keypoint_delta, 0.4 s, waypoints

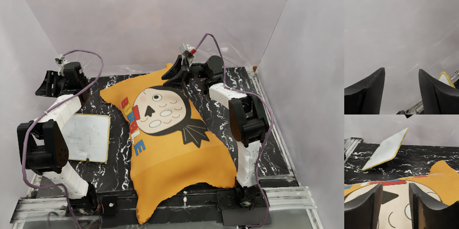R -43 579 574, -99 -8 -14, -14 0 99, 36. L -541 606 540, -97 9 22, 21 79 58, 44. Camera 882, -2 82 57, 100 3 0

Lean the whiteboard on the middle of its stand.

done
